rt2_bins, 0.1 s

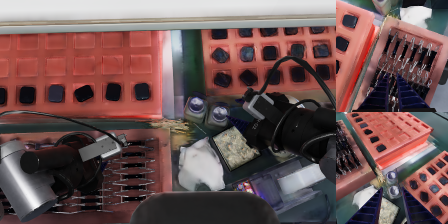R 331 -139 146, 41 64 -64, 85 -53 1, 39. L 234 150 100, 20 -38 -90, -92 -39 -4, 16. Camera 142 9 1062, 20 0 -98, -2 -100 0

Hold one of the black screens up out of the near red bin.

0 126 132 127 128 129 132 161 125 125 127 129 130 124 215
